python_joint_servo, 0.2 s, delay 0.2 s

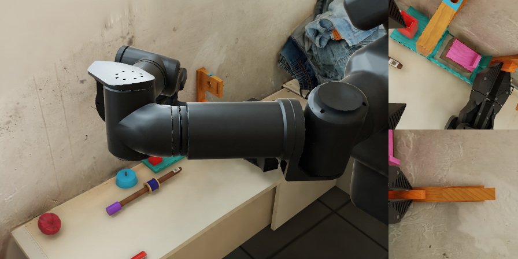R joints -33 -17 81 -78 -36 -20 -67, 539 -3 73, 100 -1 -8, -1 -100 -1, 14. L joints 79 125 70 -108 80 54 -10, 454 162 83, 17 -30 -94, -86 -51 1, 108. Camera -318 775 904, 60 -51 -61, -65 -76 0
right.servo_j([-0.574, -0.305, 1.418, -1.362, -0.630, -0.354, -1.168])
right.gripper.move(0.014)
left.servo_j([1.373, 2.177, 1.216, -1.890, 1.389, 0.938, -0.183])
left.gripper.move(0.108)

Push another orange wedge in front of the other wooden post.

right.servo_j([-0.574, -0.305, 1.418, -1.364, -0.630, -0.350, -1.168])
right.gripper.move(0.024)
